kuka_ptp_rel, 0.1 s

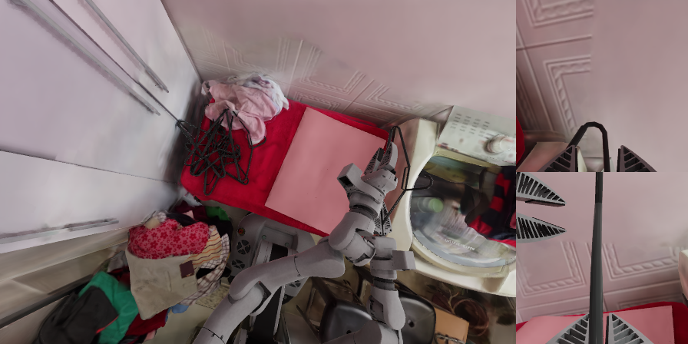R joints -75 4 13 -135 15 -52 14, 646 -218 178, 97 21 -13, 17 -95 -28, 10. L joints 23 -13 35 -76 -91 -16 54, 798 -149 278, 90 -29 -33, 27 -23 94, 32. Camera 532 185 876, 13 5 -99, 30 -95 -1

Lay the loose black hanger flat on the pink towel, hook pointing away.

R: PTP_REL {A1 1.31, A2 0.96, A3 1.07, A4 0.98, A5 0.12, A6 -0.14, A7 -0.77}
R: GRIP(0.0)
L: PTP_REL {A1 0.41, A2 2.11, A3 0.36, A4 -1.86, A5 -0.70, A6 2.30, A7 -0.31}
L: GRIP(34.2)
